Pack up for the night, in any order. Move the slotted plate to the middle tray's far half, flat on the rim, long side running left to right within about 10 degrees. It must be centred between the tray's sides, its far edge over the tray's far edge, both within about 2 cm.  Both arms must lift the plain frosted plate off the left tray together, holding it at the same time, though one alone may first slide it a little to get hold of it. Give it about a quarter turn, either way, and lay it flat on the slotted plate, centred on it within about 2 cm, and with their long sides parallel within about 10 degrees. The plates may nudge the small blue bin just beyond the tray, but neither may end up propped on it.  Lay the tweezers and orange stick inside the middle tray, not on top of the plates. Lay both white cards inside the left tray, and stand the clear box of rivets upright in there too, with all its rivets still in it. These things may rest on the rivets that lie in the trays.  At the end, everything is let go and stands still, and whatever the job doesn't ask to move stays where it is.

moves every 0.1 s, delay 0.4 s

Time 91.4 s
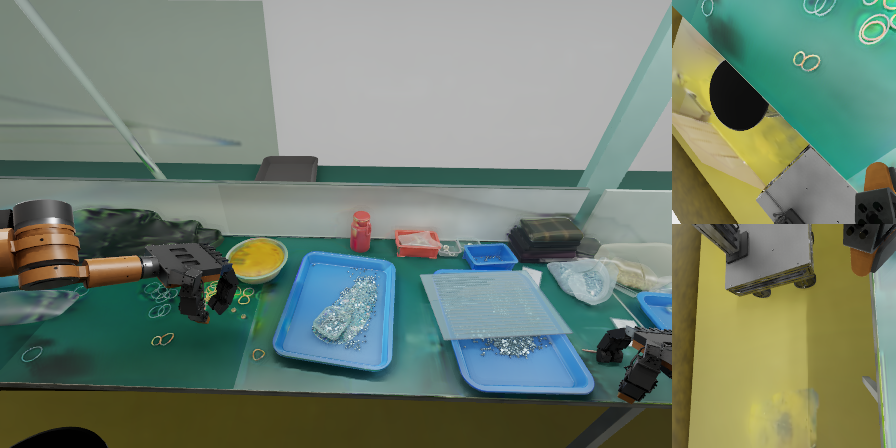C537 R660678339472590468434458438105e697560279 L422654371496592460508540591049e320570320 E500537

hold
hold
hold
R500494500
R500487501
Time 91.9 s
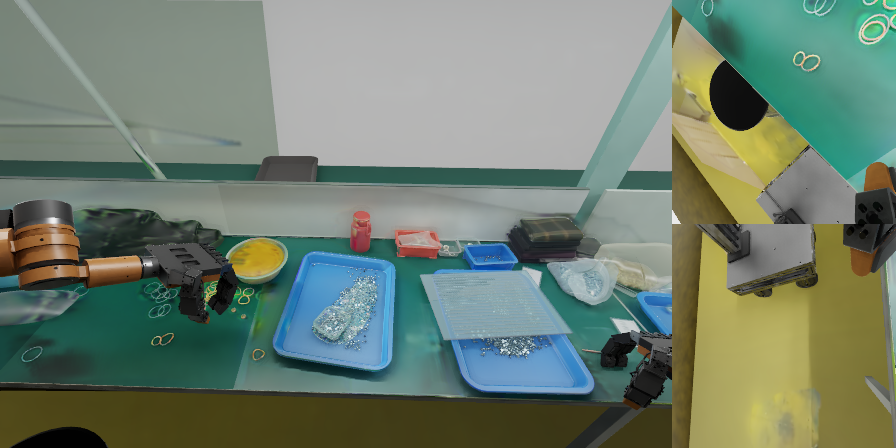C537 R661678337472590468434458439105e697559279 L422654371496592460508540591049e320570320 E500537

R497491515500501500500
R493496529500503500500
R491496534500504501500
R491497533500504501500
R494503520
R495508506
R498509499
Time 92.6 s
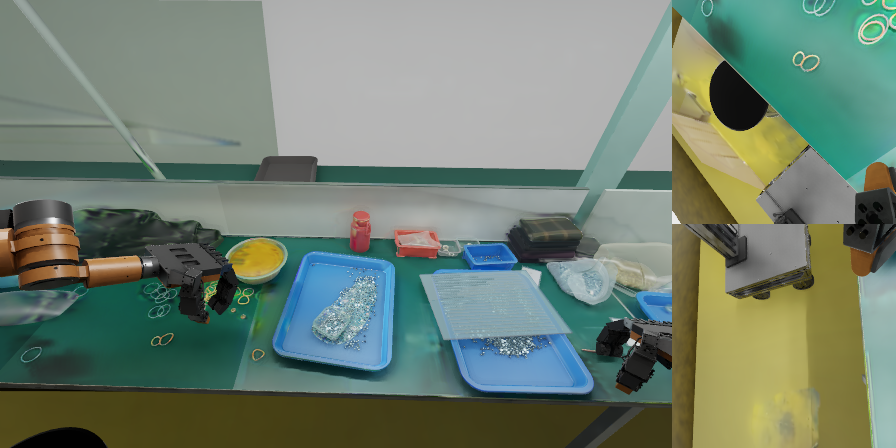C536 R659678344472590468431457441105e696562278 L422657371496592460508540591049e320573321 E500537

R499509496
R499506494
R499502493
R499501492500503500500
R498501491500505500500
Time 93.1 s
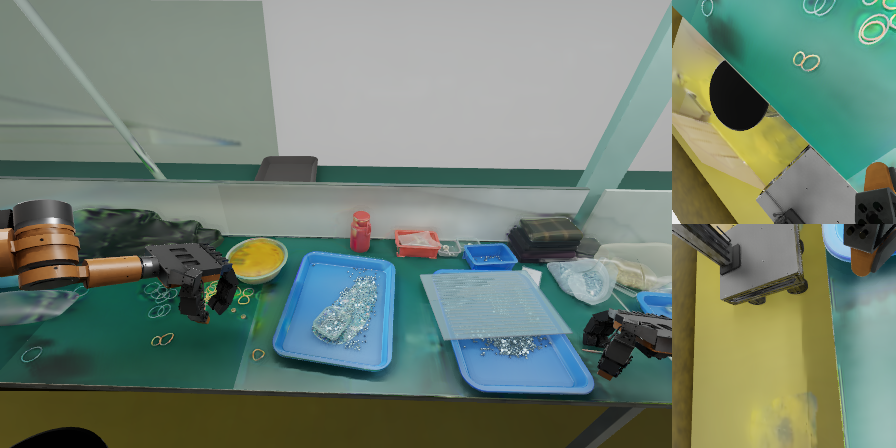C536 R656681350470590469430457443105e696569277 L422657371496592460508540591049e320573321 E500537

R497500490500506500500
R497500490500506500500
R496501490500506501500
R497501490500507501500
R497501490500507500500e499514487
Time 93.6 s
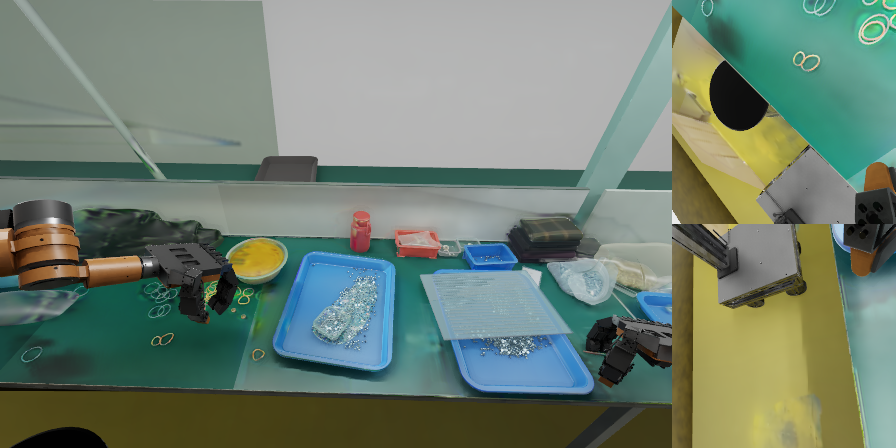C536 R656681346469591471427458447105e696572276 L422657371496592460508540591049e320573321 E500537

R497501490499506500500e499515486
R497501490499507501500
R497501490500507501500
R496501490500506501500
R497501490500506500500
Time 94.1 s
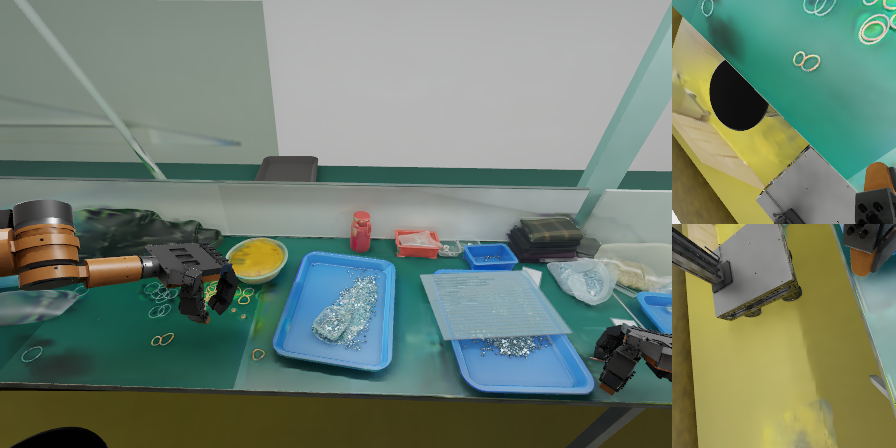C537 R655678342466591475421458456105e696575273 L422654371496592460508540591049e320570320 E500537

R498501490500507500500
R497500491500507500500
R497500492500506500500e495517485
R500500500500500500500 B500500500
R500500500500500500500 B500500500
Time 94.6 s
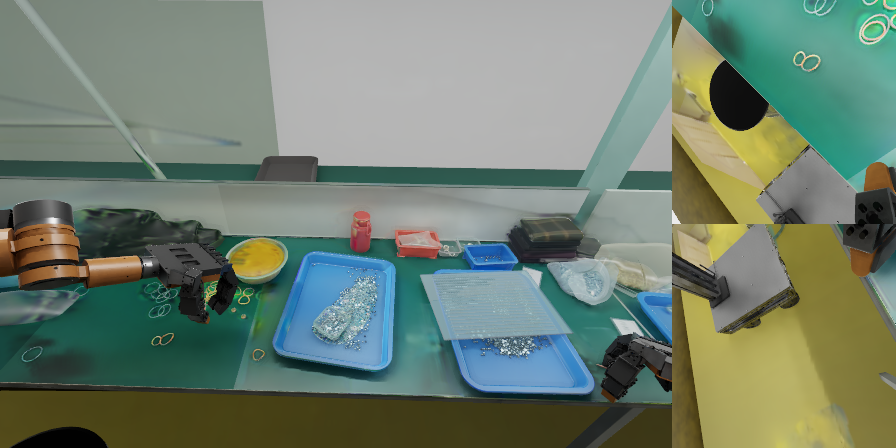C537 R654678337462591481415458467105e695582268 L422654370496592460508540591049e320570320 E500537

R501502504
R501501504
hold
hold
hold
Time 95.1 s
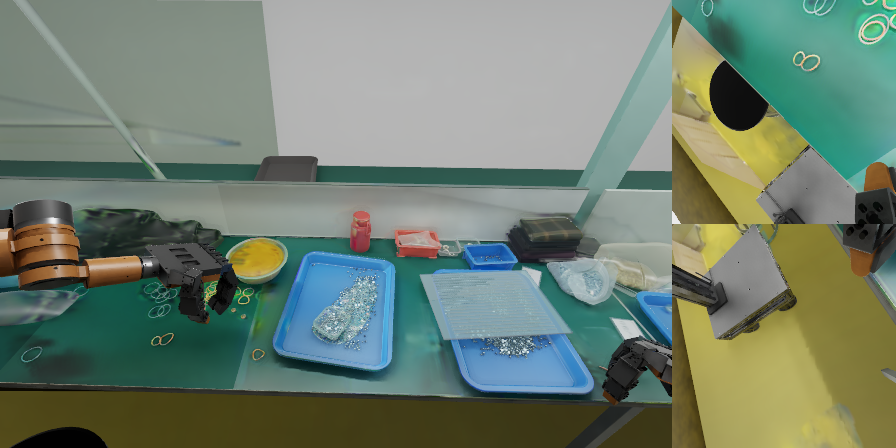C537 R654677336463591482414459470105e694585266 L422654371496592460508540591049e320570320 E500537

R500495501
R500490502500501500500
R500494507500505501500
R499499512500508502500
R498504508500505502500e493519494
R498509502e494514491
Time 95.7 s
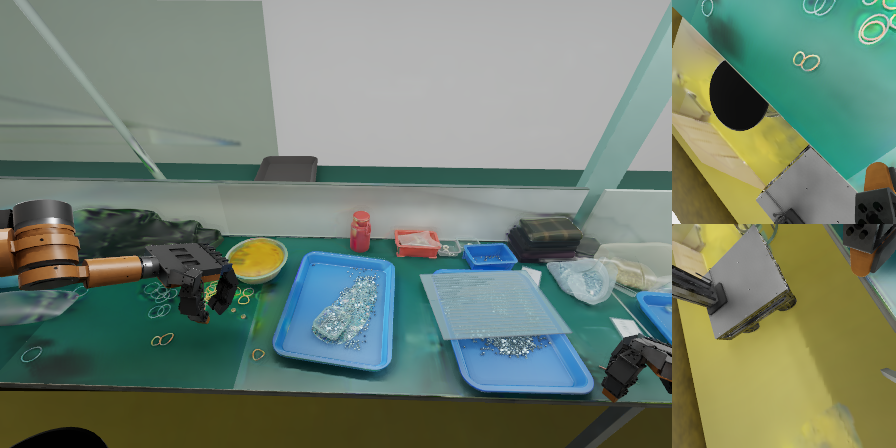C537 R654676337463591482414459471105e693586266 L422654371496592460508540591049e320570320 E500537

R498507497500503500500
R496502496500506500500
R493500495500508500500
R491500493500510500500
R491500494500512501500e478532491
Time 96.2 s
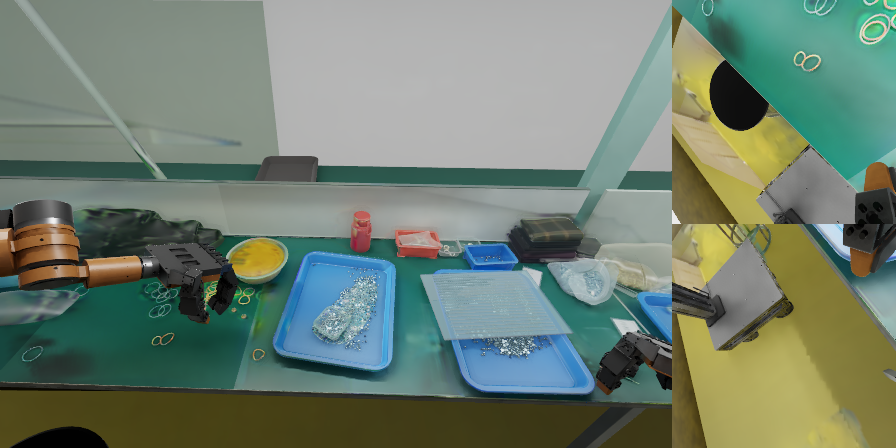C537 R654677340460590485412457478105e690592264 L422654371496592460508540591049e320570320 E500537

R492500495500512501500e476531491
R492501496501512501500
R493501497500512501500
R494500497500512501500
R494500497500512500500
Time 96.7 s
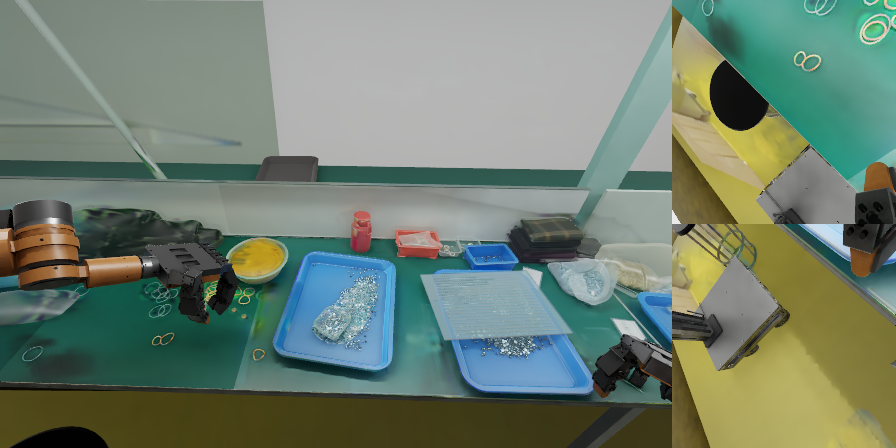C537 R651677337459591493409458495105e682606262 L422654371496592460508540591049e320570320 E500537

R495501498500509500500e477519496
R496500499500506501500e481515492
R499496499500504501500
R501492501
R503487502
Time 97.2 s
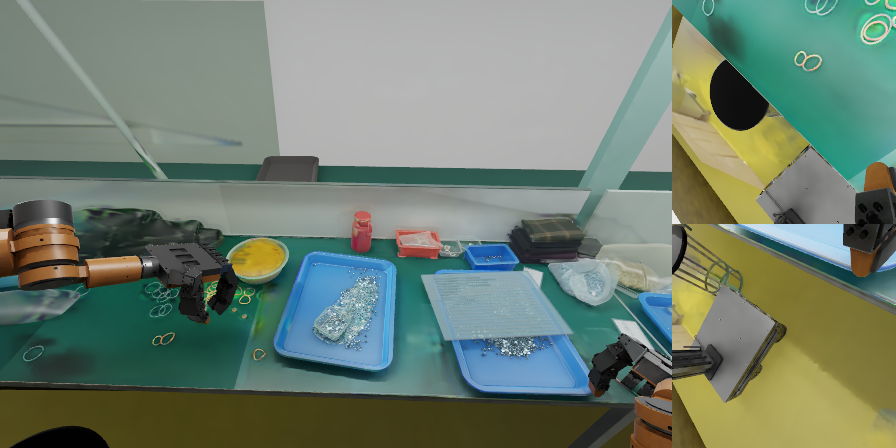C537 R649677335458591503411458516105e670618263 L422654370496592460508540591049e320570320 E500537

R505483503e497502495
R505485504e494504493
R504488503
R502494502
R500499501
